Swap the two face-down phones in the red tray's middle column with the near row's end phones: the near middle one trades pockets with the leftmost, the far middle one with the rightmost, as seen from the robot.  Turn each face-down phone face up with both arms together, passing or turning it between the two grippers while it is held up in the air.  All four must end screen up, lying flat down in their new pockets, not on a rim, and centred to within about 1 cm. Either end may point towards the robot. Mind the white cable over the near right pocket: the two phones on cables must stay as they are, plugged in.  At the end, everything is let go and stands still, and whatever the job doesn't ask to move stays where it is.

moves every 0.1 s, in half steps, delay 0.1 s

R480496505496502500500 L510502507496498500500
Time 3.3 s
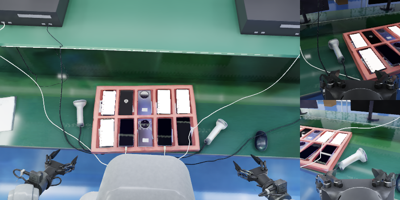C562 R609781328472556578594500534090e570763203 L414783331525559577595499469089e406739188

R460494508492502498500 L521502515492498500500
R437492513492502496500e504474466 L533498522490498499500e422480532
R429492516490504497500e510468461 L535498524490498499500e364428545
R418498510486500499500 L539508514486500501500
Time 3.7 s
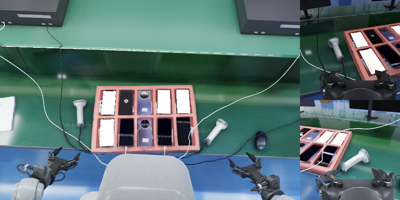C562 R602779330476560576595500530090e572759199 L417783335523563574596497473089e397738193

R419494516488500497500 L543512516484500501491
R418508506482500495500e675284433 L545510520484498501492e381440604
R410518503478498495500e671298485 L545510522486500501494
R428520496482494497500e619364512 L531504514492502500500
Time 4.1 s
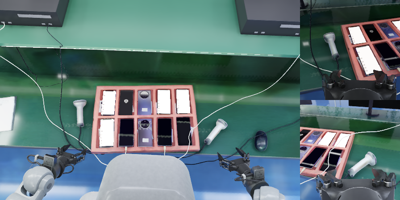C562 R590776335480564574597501525090e590736189 L425785339521571568597494476082e371724210

R430518500484492497491 L529504517492498500500e452478581
R435510513486500497491 L537508522488496501500e444472613
R415504518486498497493e603430593 L543508528486498501500
R440506509490496499500e572444570 L525506519492498500500
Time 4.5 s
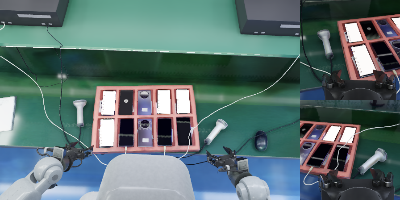C562 R578779337482572567597503523082e610717196 L432787342520576562597492479081e361720230

R440508511492496498500 L523506521492498500500e465436608
R439510517490502497500 L535512522488496499500e474462619
R417504524488498497500e578468650 L527512529488498505500
R443498519494496498500e558450615 L527508519492498500500
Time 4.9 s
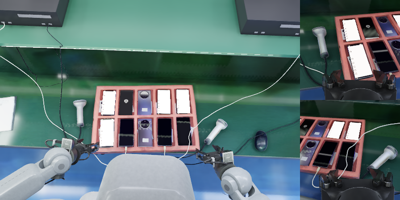C562 R566781340484577562598504520081e623711214 L438788346518581556598491482081e356716250

R445504517494494496500 L533504524492496496500e524566545
R441514517488500497500 L535512524488496499500e525554569
R425514524486498495500 L542512532488496499500
R451506518492496492500 L527508521492498500500
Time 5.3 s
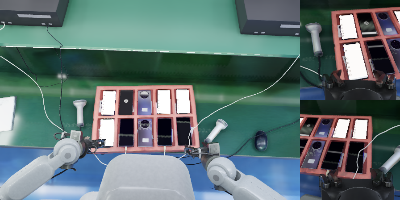C562 R555782344485581557598506517081e633700243 L444791350517585550598489486081e361731260

R453510518494494492500 L527510521492498500500e517514557
R443516523490500497500 L531516522486496501500e524520571
R433520527486498493500 L538516530486496499500
R453512520492496494500 L525510523492498498500
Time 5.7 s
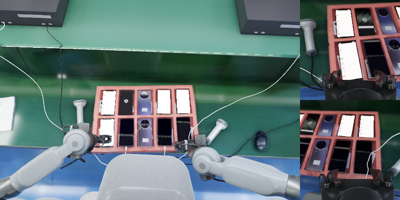C562 R544785348488585551599505515081e630685275 L450793354516589543599488489081e367737272

R453514522494498494500 L523514521490496501500
R445522523488504497500 L529522523486494501500e523498565
R431522531488500497500 L537524528486494499500e524490575
R453514522494500496500 L517514521492496500500
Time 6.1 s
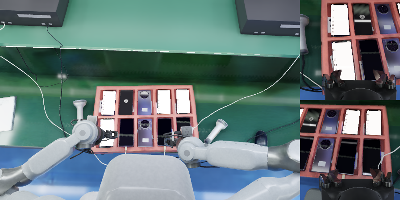C562 R534788352491589544599504514081e619678297 L457796358515592536599487493081e373741283

R455518522492502496500 L517518517490498501500
R447528525486504497500 L521524519486496501500e523492551
R438530537486504497500 L527528525484494499500e527486561
R457520524492500498500 L513518519490496501500
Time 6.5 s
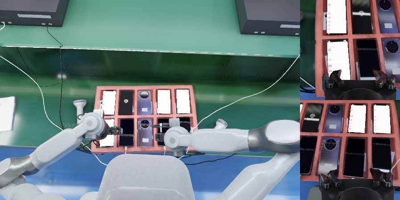C562 R525793357494593537599503510081e607678312 L461800362514595528599486497081e377740292

R461524522490502497500 L511522515490496501500
R457538524482506497500 L517530517488496501500e518486541
R448540535484504497500e440550551 L519534521488496501500e520478547
R463528524490502497500e466552532 L507522518492496502500
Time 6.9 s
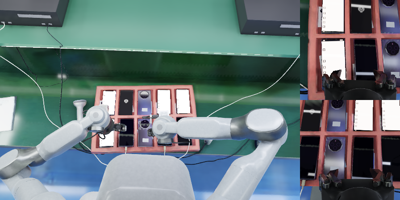C562 R517798362497596528600501507081e596681322 L465805365514597520599486501081e381738300

R473530511492502498500 L505522512494498500500
R481532511492502500500 L506522510496498500500e505478524
R487532513494502500500e485544511 L506522510496498500500e501470528
R489526511496502498500e492548506 L501516510
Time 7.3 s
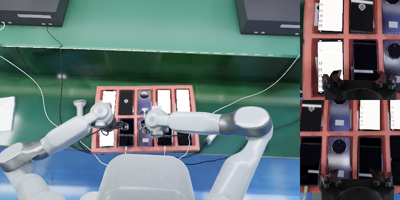C562 R512804366498597522600501506081e590688326 L466810367514598517599486503081e383735305

R490522504494502500500 L500514508496498500500
R490518504 L504510504e503474520
R492512506498502500500 L502508504e499464524
R492512502e498538500 L496506506
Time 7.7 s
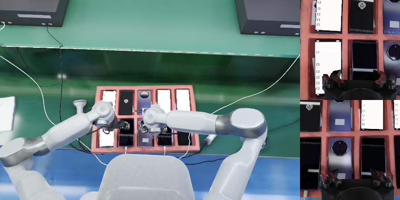C562 R511808367499598520600501505081e589695327 L467812368514598515599485504081e384731308

R494510504498500498500e502544498 L496508504498498502500
R494514500 L500508504e503478516
R496512504496502500500 L504506504e503472520
R496508502 L500504504
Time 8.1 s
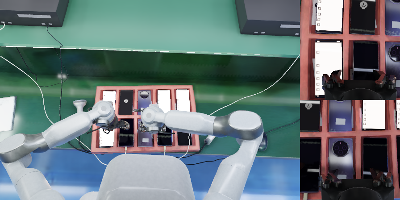C562 R510810368500598518600500504081e588700327 L467814369513598514599486505081e384728311

R498502502e504522496
Re506520496
hold
hold
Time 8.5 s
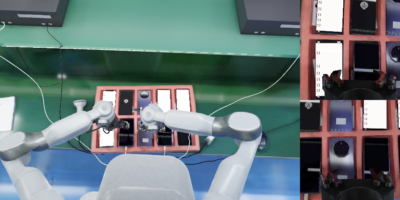C562 R509811368499598517600500504081e588703327 L467814369513598514599486505081e384726312

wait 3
L500508500498500500500
L500516498
L500522498
Re506520494 L500528496498500498500e502492506
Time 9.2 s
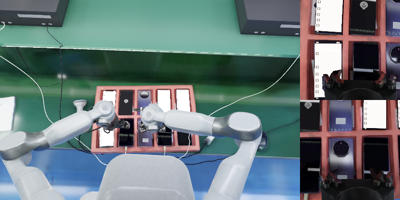C562 R509811368499598517600500504081e588703327 L467815370513598514599486505081e384726313

Re506522494 L500528496e502488510
R498502496 L494520500
L504512500
L514508499
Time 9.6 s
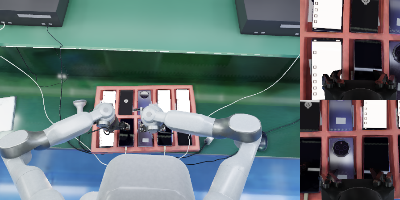C562 R509811368499599517600500504081e589705327 L468820369514598513599485505081e385725314

L510512498
L502514498e506490510
Re504518494 L502514496e503484512
Re504518494 L500508498
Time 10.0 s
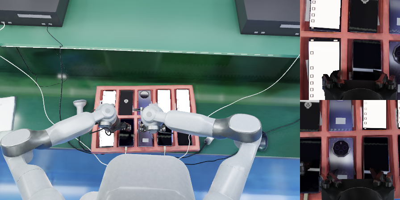C562 R509811368500598517600500504081e589706326 L469822370514598513599485505082e386725315

L494504498
L490502497
L488502497
L486502497e494482504
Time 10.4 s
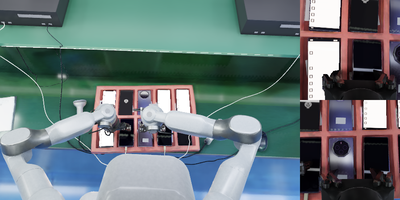C562 R509811368499599517600500504081e589707326 L468822369514598513599485505081e386723315

L490496497e496478506
L492492498
L492480498
L490470499500500502500
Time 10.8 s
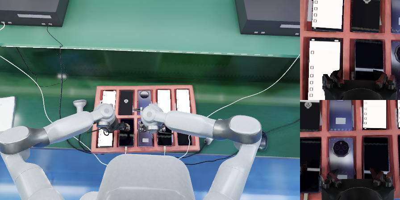C562 R509811368499598517600500504081e589708326 L467821369514598513599485505081e385720316

R488506501 L462474498500502508500
R478512501 L446482499501502512500
R480510501 L454490498501500510500
R484508501 L466494496500502506500
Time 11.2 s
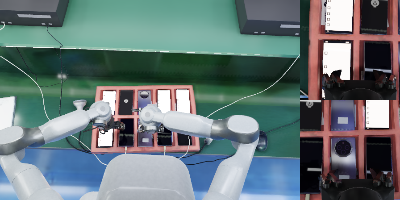C562 R507812368499599517600500504081e588709327 L459817369508599513599491505081e382717314

R486508503 L464496494500502506500e486478495
R484508501e490516502 L462498496500500508500e488476497
R486508501e492516500 L472496497500500506500
R488506499 L478498497
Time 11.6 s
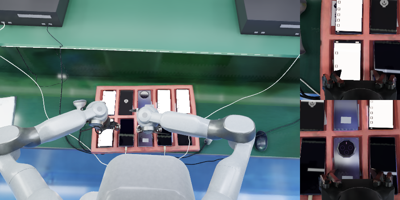C562 R505813368500598517600500504081e585710327 L453816369504599513600495504081e380714313

R490506501 L480498497500500504500
R490504502 L484498497
R488504503 L486498499
R488504501 L486500499502500504500e496480502
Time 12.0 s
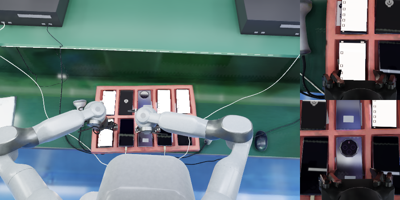C562 R503814368500599517600500504081e584712328 L450816369502599513600497505081e378712313

R490506501 L486500499e498478506
R490506501 L490498497
R492504502 L492498496
R496502500 L494498496
